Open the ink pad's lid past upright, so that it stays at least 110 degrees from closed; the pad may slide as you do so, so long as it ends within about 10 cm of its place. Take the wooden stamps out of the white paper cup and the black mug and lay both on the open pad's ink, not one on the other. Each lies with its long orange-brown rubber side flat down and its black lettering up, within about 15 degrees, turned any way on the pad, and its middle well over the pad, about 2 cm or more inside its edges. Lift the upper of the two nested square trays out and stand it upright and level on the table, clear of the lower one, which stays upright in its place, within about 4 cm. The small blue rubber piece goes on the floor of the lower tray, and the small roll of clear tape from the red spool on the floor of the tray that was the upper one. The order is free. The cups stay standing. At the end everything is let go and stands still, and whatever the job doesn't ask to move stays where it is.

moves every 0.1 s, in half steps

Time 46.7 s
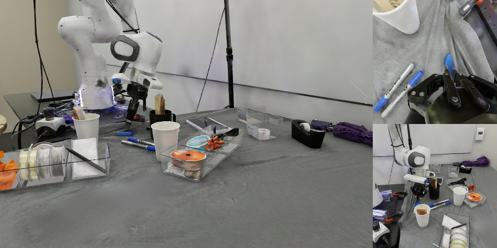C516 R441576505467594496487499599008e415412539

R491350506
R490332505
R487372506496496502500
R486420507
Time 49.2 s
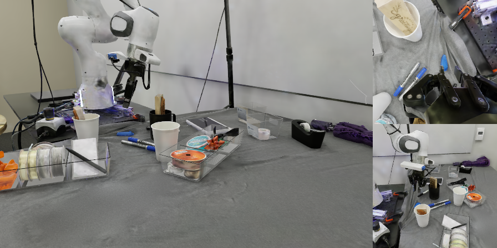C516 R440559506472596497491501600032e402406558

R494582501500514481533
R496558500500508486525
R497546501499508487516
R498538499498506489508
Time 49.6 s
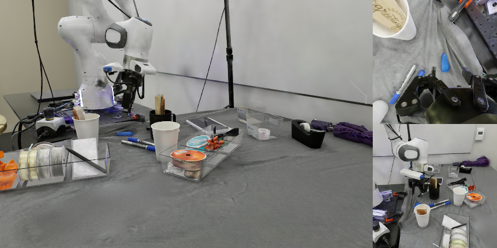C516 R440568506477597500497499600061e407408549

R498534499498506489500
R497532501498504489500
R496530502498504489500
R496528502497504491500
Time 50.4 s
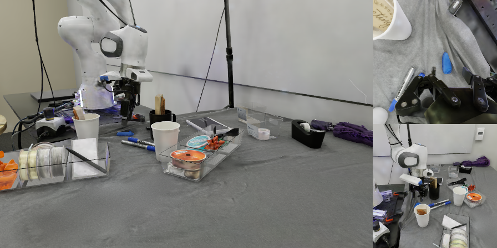C516 R440575506482598501503499600061e410410541

R499506502497498493500
R499504502497498493500
R499502502496498495500
hold
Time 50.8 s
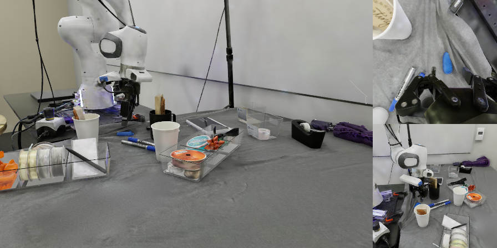C516 R440575505483599501503500600061e411410540

R497502505
R498502506
R501500506
R502498504
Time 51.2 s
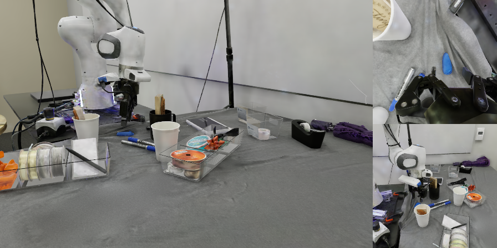C516 R439575506485599500502500600061e410410540

hold
hold
hold
hold
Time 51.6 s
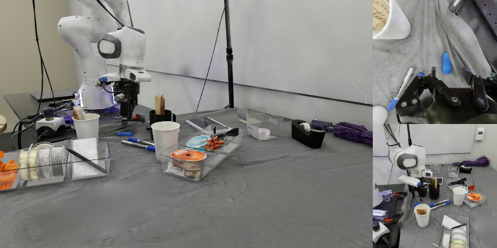C516 R440575506485599500502501600061e410410540

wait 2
R498504499
R497510498
R497514498
R498520499
R500524500
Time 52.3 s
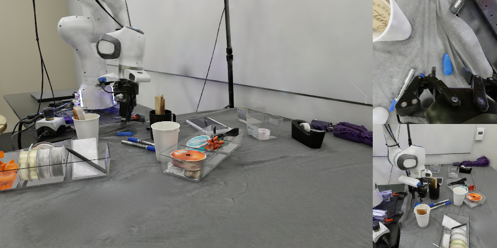C516 R439576506484599499502502600061e411411539

R503526499
R504528498
R503530495
R504528493
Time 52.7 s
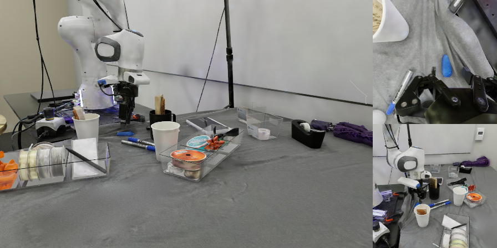C516 R438578506485599499502501600061e412412536

R504530493
R505530492
R505530492
R504530491
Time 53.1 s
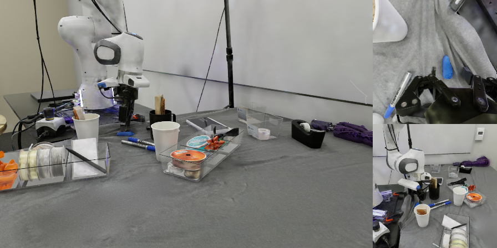C516 R438581506485599499502501600061e414414533

R503532492
R503530492
R503530492
R503530492
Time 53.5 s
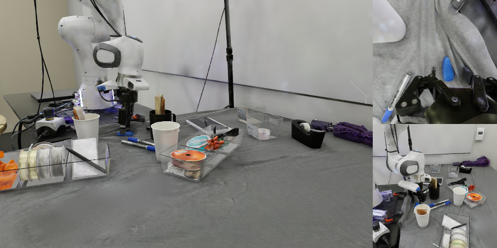C516 R438583506485599499502501600061e417415531

R504528493
R504526493
R504524493e515520469
R505522492e511518472
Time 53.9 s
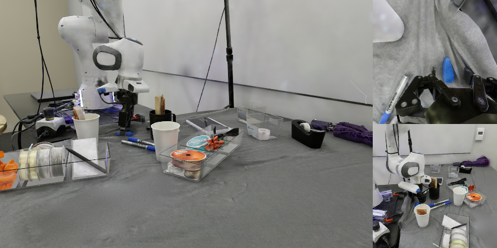C516 R437585506484599499502501600061e419417529

R505520492
R505520492
R506520494
R506520494
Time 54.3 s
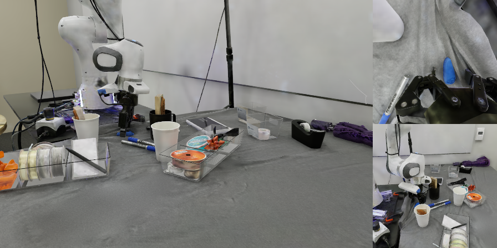C516 R437586506484599499502501600061e420418527

R506522494
R504522493
R503522492
R500500500
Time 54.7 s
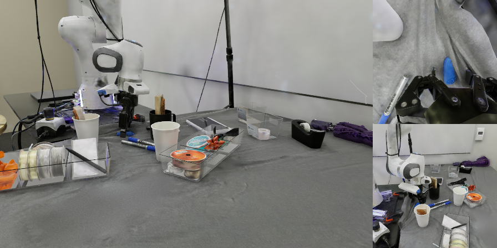C516 R438587506485599499502501600062e420418527

hold
hold
hold
R500496500500500500460
R498492499500500500460
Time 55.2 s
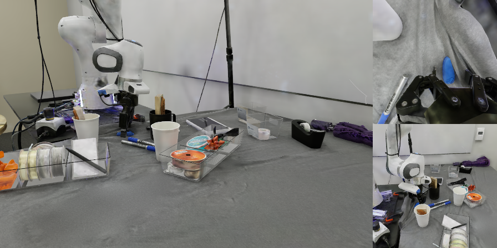C516 R438586507485599499502501600054e419418527

R497494498499500502460
R495498497501500503460
R495500497501500503468
R495502497501500503477
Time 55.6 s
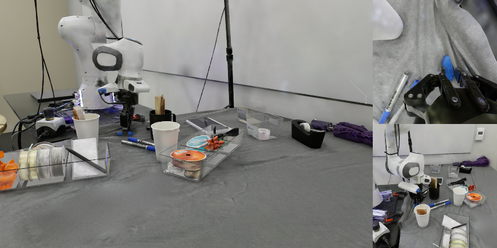C516 R438586507486599499502502600023e418417528

R493504496501500503485
R494504498501500503485
R495504497501498503485
R495504497
R493486500
R491468503
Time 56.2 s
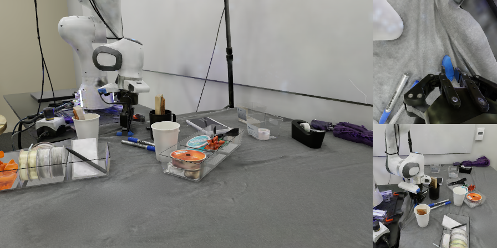C516 R438585507485599499502501600023e417416529

R491422503
R492380505
R491342503
R485320505494496498490e360434757
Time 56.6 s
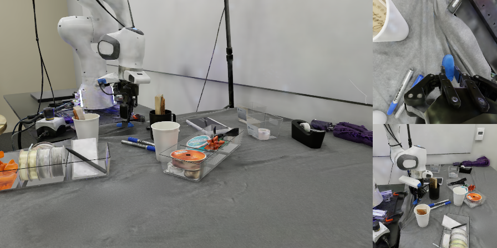C516 R439574506484599503504498600023e409410541

R484356506491496499490
R487402508491496496490
R491450511492496497490
R494482513
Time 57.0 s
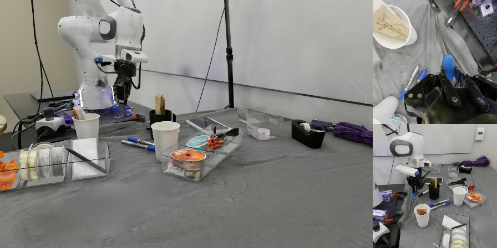C516 R437559506484599499503501600023e397405563

R499494509
R504498505
R506496502
R506496502
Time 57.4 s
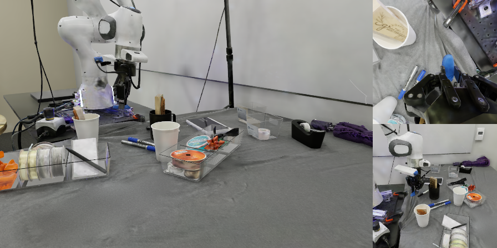C516 R437559507484599499502501600023e397405564

R504496500
R501496498
hold
hold
